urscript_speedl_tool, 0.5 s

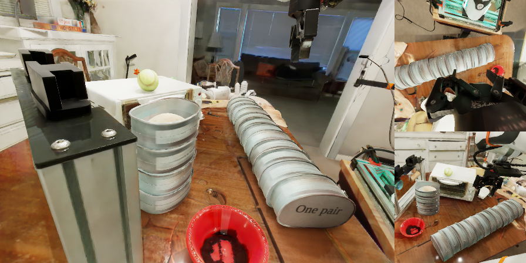R 283 27 555, 12 97 -20, -24 -17 -96, 88. Camera 363, 4 44 90, 100 -10 0

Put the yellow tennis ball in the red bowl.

speedl(in_tool([-0.348, -0.014, -0.056, 0.28, -0.71, 0.15]), a=5)
rq_move(0)
